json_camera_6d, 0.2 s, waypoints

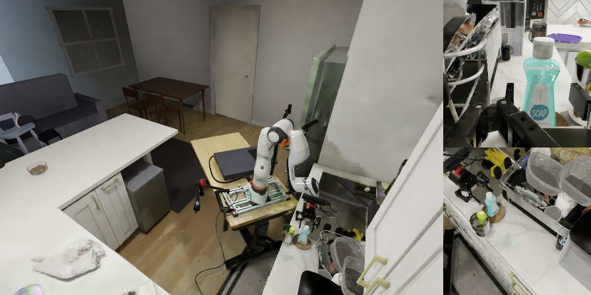R 476 459 1195, -41 57 -71, -91 -22 35, 64. Camera 1117, 0 -84 -54
{"arm": {"position": [0.476, 0.459, 1.195], "rotation": [-0.041, -0.793, -0.608, -0.910, -0.221, 0.350], "gripper": 0.064}}

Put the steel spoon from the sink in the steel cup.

{"arm": {"position": [0.495, 0.423, 1.219], "rotation": [-0.037, -0.794, -0.607, -0.909, -0.226, 0.351], "gripper": 0.063}}
